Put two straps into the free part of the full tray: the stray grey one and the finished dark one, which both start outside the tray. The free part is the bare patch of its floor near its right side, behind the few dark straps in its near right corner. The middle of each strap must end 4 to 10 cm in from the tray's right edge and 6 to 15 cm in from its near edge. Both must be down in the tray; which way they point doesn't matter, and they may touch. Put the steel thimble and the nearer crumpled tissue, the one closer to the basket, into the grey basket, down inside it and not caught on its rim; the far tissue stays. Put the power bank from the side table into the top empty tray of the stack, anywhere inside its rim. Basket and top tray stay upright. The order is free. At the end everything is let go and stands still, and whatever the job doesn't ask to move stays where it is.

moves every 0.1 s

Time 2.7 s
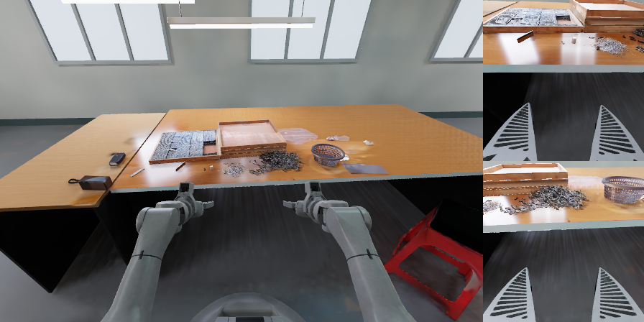C533 R565658411502566575600498500119e555601264 L453663415499561580600496504119e438601264 E500533

R499495497497493500495 L488493496498503500494 E498502
R497489494494485499495 L475486493495505500494
R498483495493482498491 L465481492494506501488
R499483495493482498494 L466481493495506502493
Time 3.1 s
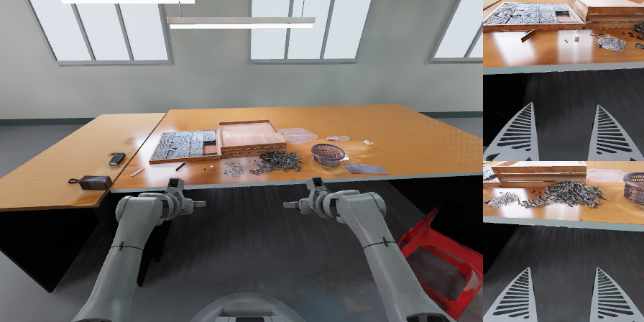C533 R562655408488572568598498520109e566600268 L445659412505566575600496497107e429598266 E500533

R497483495493482497490 L465482493495506502489
R496484495493482496494 L465483492494506502493
R492484495494483496490 L463483492494506502489
R491483495494483496493 L463483492494507502493
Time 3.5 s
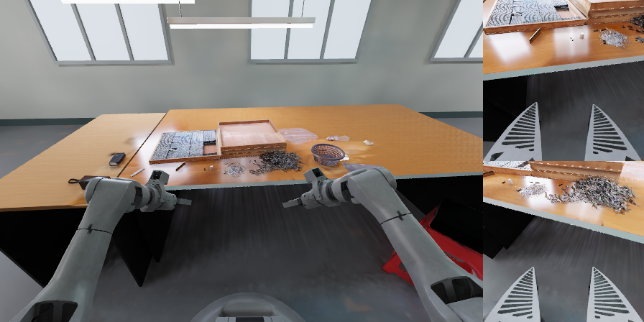C533 R557650405474579556589498545095e581595278 L433654408511572569599497487091e414590270 E500533

R485484494494483496489 L461485492494507502488
R485483495494483495493 L460486491494506503493
R478483495495483495488 L461487491494506503489
R475482496496484495492 L462488491494506503493
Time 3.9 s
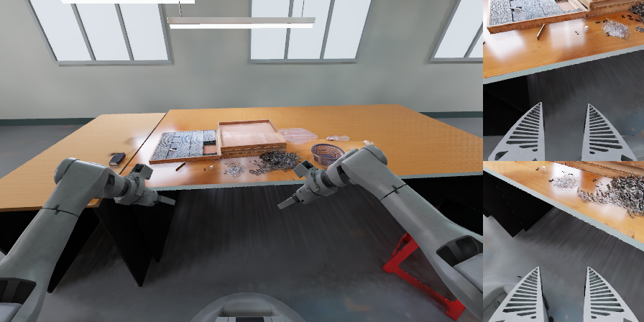C533 R546646401467585541575498566078e590586288 L420650403515578561598498478076e400578273 E500533

R485487500498491497500 L474492495497503502500
R484488501499492497494 L474491496497504502492
R473492495497489496494 L473492492495506502492e477464505
R482491499498493497500 L473491497497503503500
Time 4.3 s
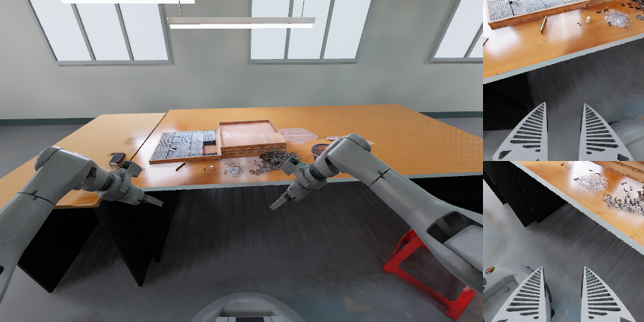C533 R536643399465588532565498576069e590581295 L410648400517582555596499472064e392567274 E500533

R483488503499495497494 L471490497498503503493
R473493497498492497494 L471493493496506502493
R479492499499494498500 L475493496497504502500
R480491502500495498495 L472490497497504502492
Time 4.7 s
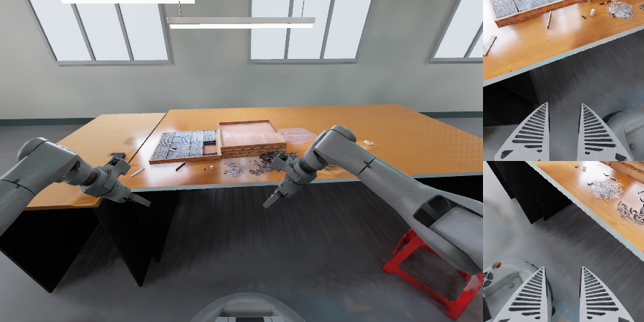C533 R528641397465590527558498582061e587577300 L402646396519585549594499466055e388557276 E500533

R472495497499493497494 L470493493495506502492
R478495498500495498500 L472491498498503503500
R478493501500496498495 L471490500499503503493
R472496497499494497495e486488515 L469495494496506503493
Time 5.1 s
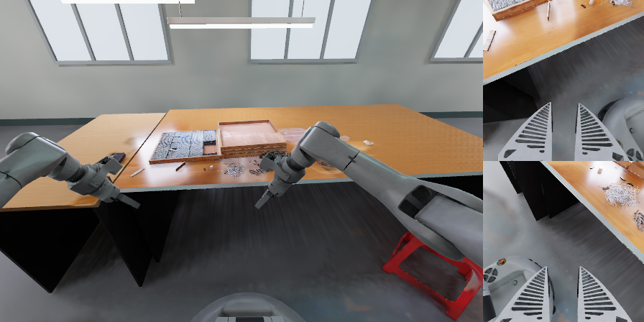C533 R517640395466591523551497586052e582575304 L393646393520588543591499459042e386549279 E500533

R477494499500495499500e490490512 L473493497497503503500
R477492501500497499496 L473489500498503503492
R470496498499496498500 L470496493496506503492
R476496498499496499500 L475493498498504503500
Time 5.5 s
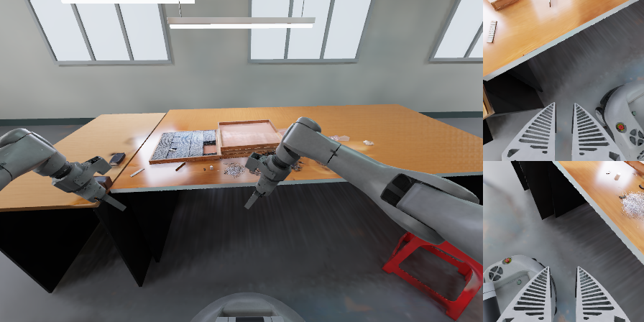C533 R507639394467592520546497589046e576571309 L382645389519591537588501453031e386543283 E500533

R477495499500496499495 L488492503e498486503
R470498498500496498495 L498497502e498489500
R475497498500497499500 L496495503
R479496500500498499500 L498496503
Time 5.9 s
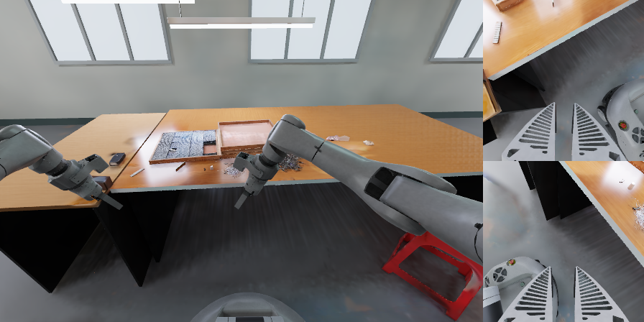C533 R497639393467593517541498591040e569569311 L380644390518591537588501453031e386540284 E500533

R480499499500498498500 L500498501
R477498499500497498500
R487498501
R490498501501499500492
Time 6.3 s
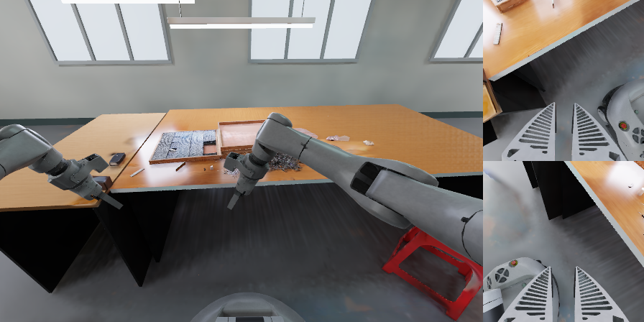C533 R490638392468593516539497592038e564568313 L380644390518591537588502453031e386540284 E500533

R489499500501499500492 Le498492500
R489500500 Le498491500
R491500500500499499500 L496495503
R493500501e494494504
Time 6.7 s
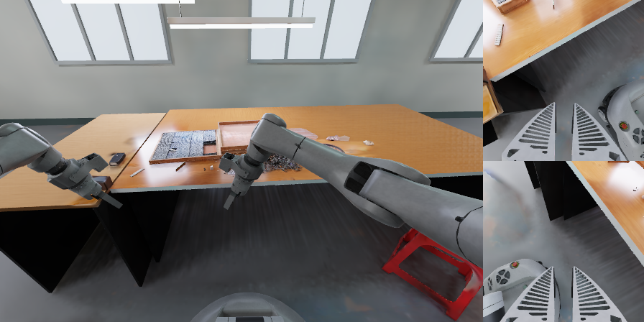C533 R486639391468593516538497593031e561567313 L380644390518591537588502453031e386538284 E500533

R494498502 L501502499
R494498501 L501502499
R494499500 L500501500
R493500499500499500500
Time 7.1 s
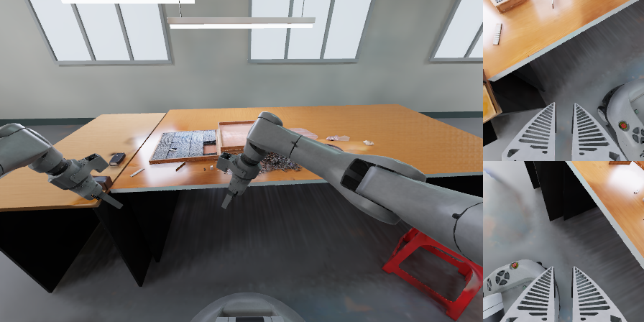C533 R484638391468593516538497593031e559566314 L381644390518591537588502452031e386538284 E500533

R494499499
R496499500
hold
hold
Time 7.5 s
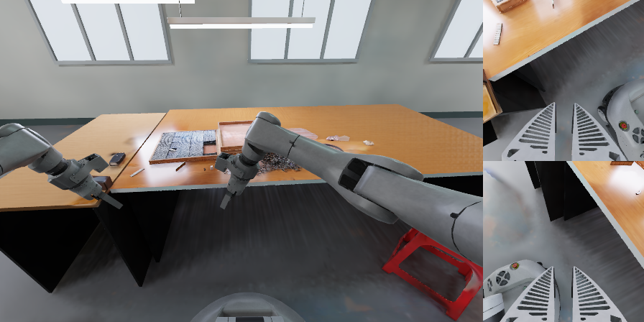C533 R483638391468593516537497593031e558566314 L380644390518591537588502453031e386538285 E500533

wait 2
B505500501
B510501502
B515501502
B519501502
B521502503
B521502503
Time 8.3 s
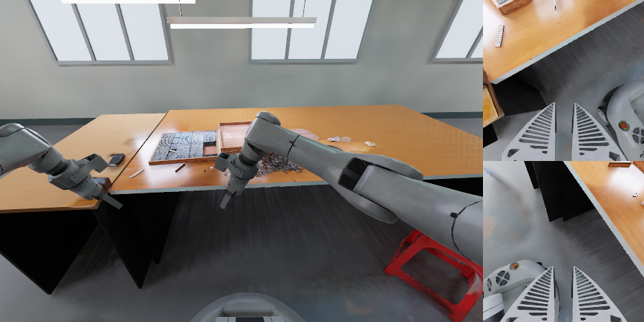C533 R483638391468593516537497593031e559565314 L381644390518591537588502453031e386537284 E500533

B522502503
B522503503
B522503503
B522503503
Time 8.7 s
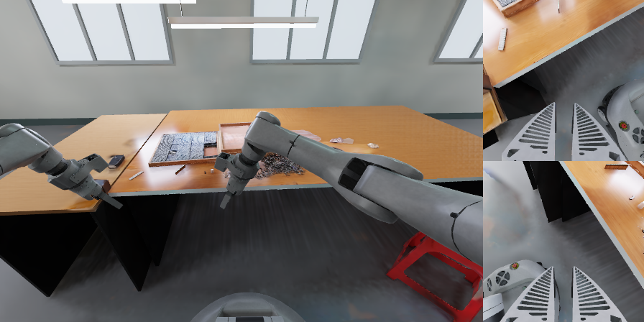C534 R482644388468593516537497593031e557572310 L380650387518591537588502452031e384543282 E500533

B522503502
B522503502
B522503503
B522503503
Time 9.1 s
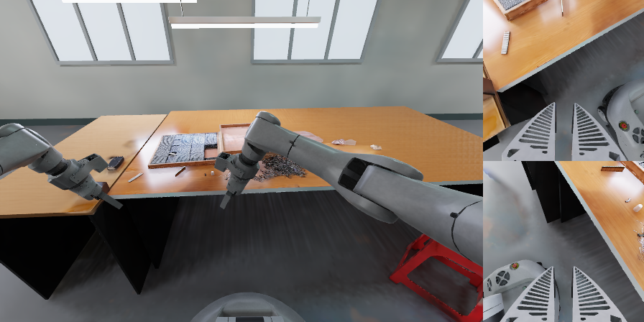C533 R482637388468593516538497593031e557565311 L380643388518591537588502452031e384537282 E500533

B522503503
B522503503
B522503503
B522503503
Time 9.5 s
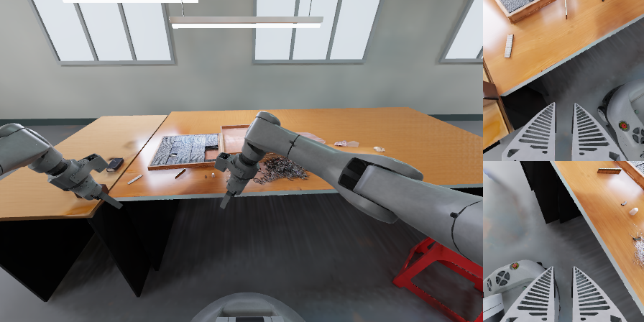C533 R481641391468593516536497593031e557568315 L378647389518591537588502453031e384540284 E500533

B522503503
B522503503
B522503502
B522503502
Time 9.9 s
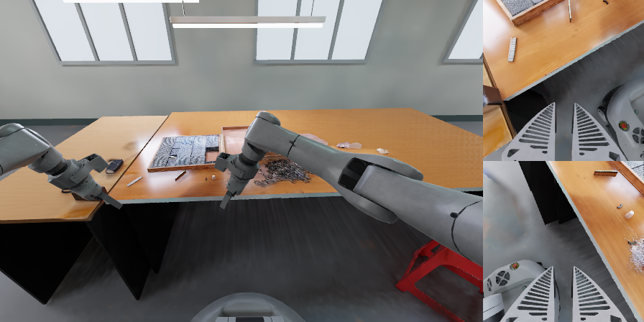C533 R483639390468593515536497593031e559566314 L380645388518591537589502454031e387538283 E500533

B522503503
B522503503
B522503503
B522503503
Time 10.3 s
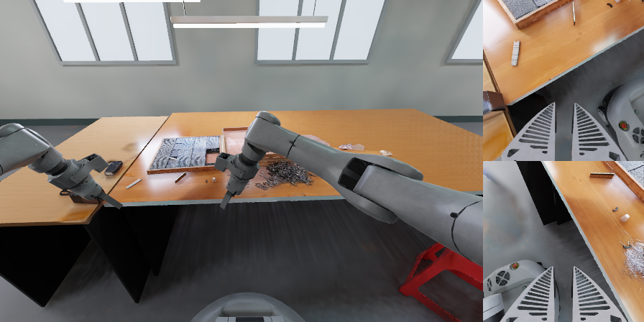C533 R483640393468593516537497593031e559567316 L381646392518591537588502453031e386539286 E500533

B522503503
B522503503
B522503503
B522503503
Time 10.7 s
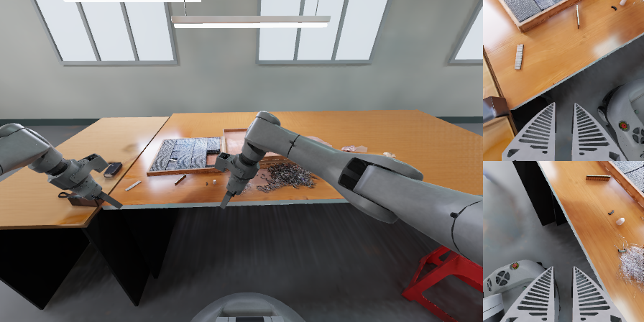C533 R484639391468593516537497593031e559567313 L382645390518591537588502452031e387539284 E500533

B522503503
B522503502
B522503502
B522503503
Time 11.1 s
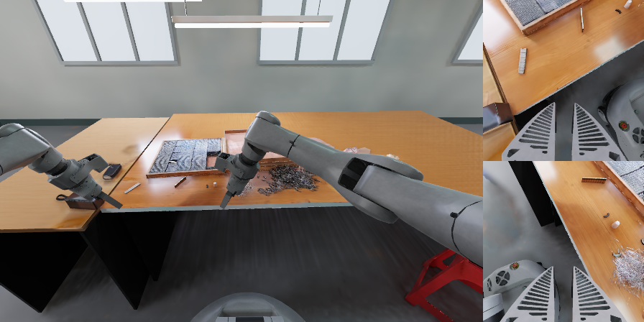C533 R478640392468593516537497593031e553567315 L376646392518591537588502452031e381539286 E500533

B522503503
B521503503
B521503503
B522503503
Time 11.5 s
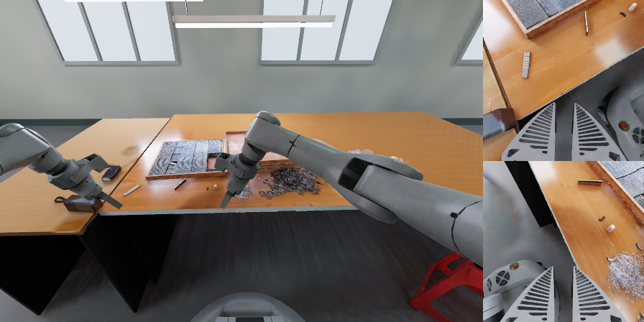C533 R484639391468593516537497593031e560567314 L382645390518591537588502452031e387538285 E500533

B522503503
B522503503
B522503503
B522503503
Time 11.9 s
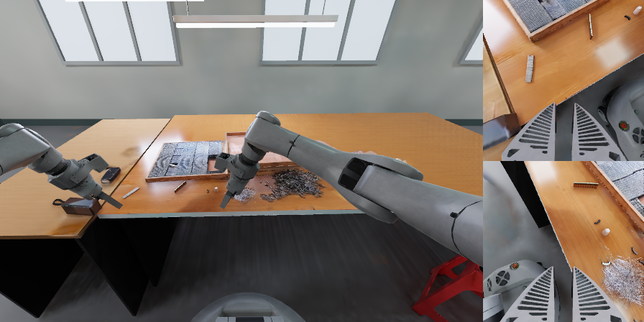C533 R483638392468593516537497593031e559566315 L381644391518591537588502453031e386537286 E500533

B522503502
B522503502
B522503503
B522503503
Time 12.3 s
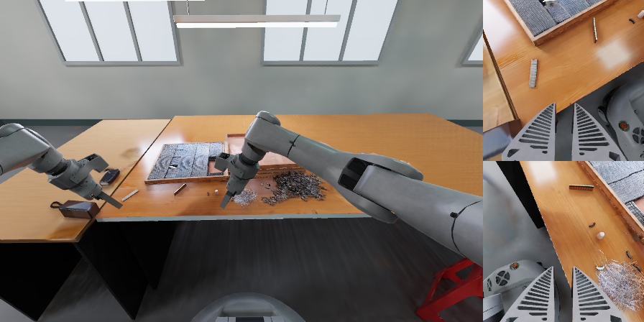C533 R481638395468593516537497593031e557566318 L379644394518591537588502453031e384538288 E500533

B522503503
B522503503
B522503503
B522502503
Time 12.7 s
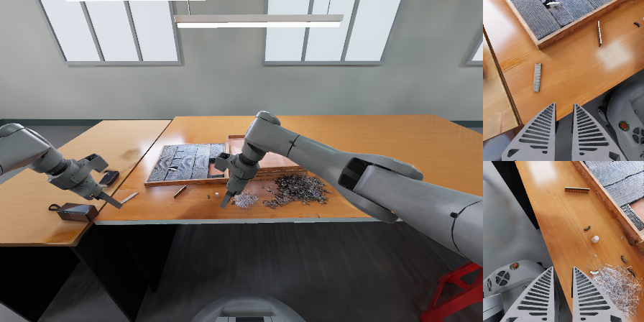C533 R483640388468593516538497593031e558567311 L381646388518591537588502452031e385539282 E500533

B522502503
B522502503
B522503502
B522503503
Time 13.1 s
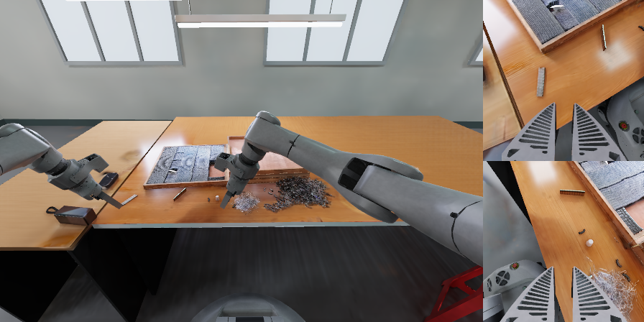C533 R480638390468593516538497593031e555566312 L378644389518591537588502452031e382538284 E500533

B522503503
B522503503
B522503503
B522503503
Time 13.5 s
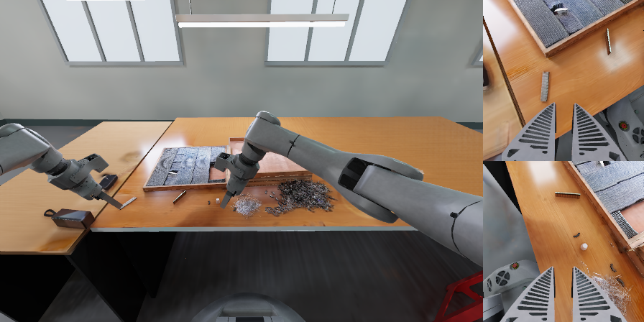C533 R483641390468593516537497593031e558569312 L380647389518591537588502452031e385540284 E500533

B522503503
B522503503
B522503503
B522503502
